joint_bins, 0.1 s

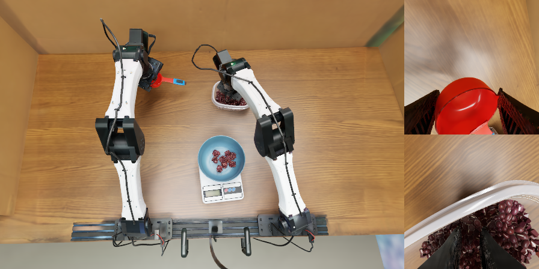R joints 21 147 133 -69 13 57, 516 -95 47, 23 -15 -96, -58 -81 -1, 19. L joints -2 139 136 -68 2 -65, 547 223 124, 32 -4 -95, 83 -46 30, 64. Camera 29 36 903, 34 0 -94, -3 -100 -1

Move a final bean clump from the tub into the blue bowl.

128 130 145 112 128 128 44 128 128 128 128 128 128 165
